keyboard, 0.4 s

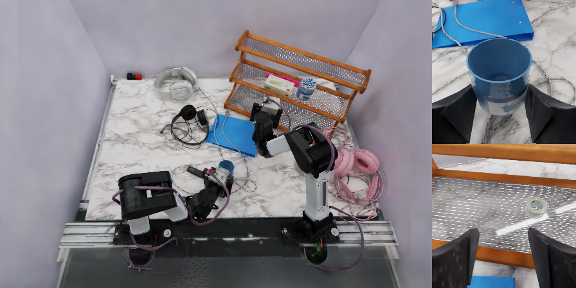R 226 884 667, 30 14 95, 95 1 -30, 63. L 37 890 373, 47 13 88, 88 -2 -47, 61. Camera 956, 0 87 49, 100 -1 0

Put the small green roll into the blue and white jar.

R> d17 r1 s4 i1 e4 x1 L> x41
